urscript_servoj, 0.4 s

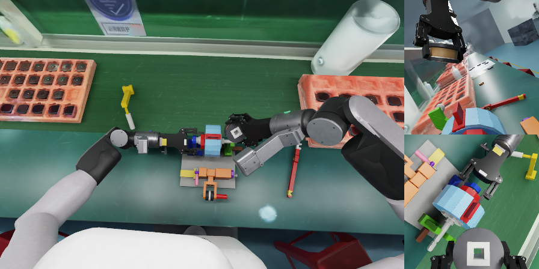R joints 59 73 -55 -124 10 3 66, 351 -120 278, 21 54 -82, 66 53 52, 58. L joints -22 33 49 -72 -26 -45 -55, 360 -14 143, 0 -100 0, -90 0 -43, 47. Camera 142 -32 841, 33 1 -94, 4 -100 0
servoj([1.0269, 1.2730, -0.9613, -2.1729, 0.1716, 0.0441, 1.1523]) # right
rq_move(46) # right
servoj([-0.3785, 0.5824, 0.8610, -1.2575, -0.4535, -0.7802, -0.9549]) # left
rq_move(83) # left

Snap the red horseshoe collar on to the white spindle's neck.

rq_move(104) # right
servoj([-0.3913, 0.5614, 0.8668, -1.2116, -0.4574, -0.8008, -0.9731]) # left
rq_move(140) # left
